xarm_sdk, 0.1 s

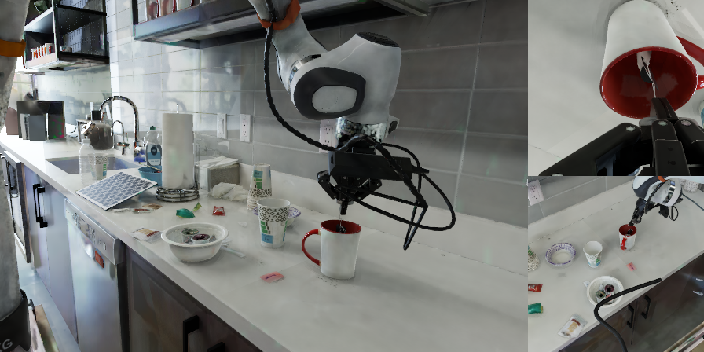R 620 22 156, 26 30 -92, -74 67 1, 1. Camera 29 -424 366, 63 75 -20, 77 -63 3
arm.set_servo_cartesian([620.1, 21.9, 155.8, 179.1, 23.6, -132.6])
arm.set_gripper_position(7)

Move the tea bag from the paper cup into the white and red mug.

arm.set_servo_cartesian([623.0, 21.3, 143.8, 179.6, 24.5, -132.6])
arm.set_gripper_position(380)
